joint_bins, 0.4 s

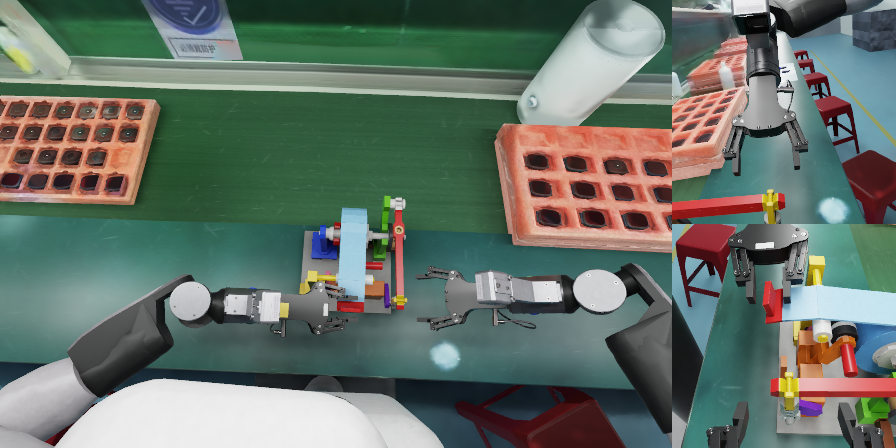R joints -54 71 31 -118 37 -5 65, 233 -189 191, 1 83 -55, 100 0 1, 69. L joints 2 52 43 -125 -20 2 -36, 208 -54 195, 4 -96 -26, -99 -1 -11, 29. Camera 142 -32 841, 33 1 -94, 4 -100 0

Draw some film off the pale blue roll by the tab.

128 128 128 128 128 128 128 255 135 147 117 124 115 116 126 109
